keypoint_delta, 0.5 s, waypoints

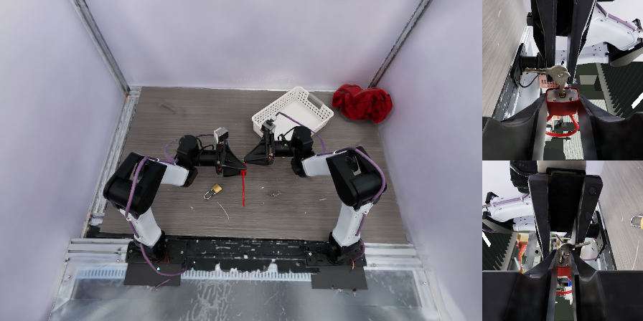R 27 761 421, -100 0 0, 0 100 8, 14. L 11 760 381, 100 1 -2, 1 -100 2, 34. Camera 933, 1 88 48, 100 -1 0

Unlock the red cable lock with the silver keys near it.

R499500496500508502500493501 L500500500500534501501466502
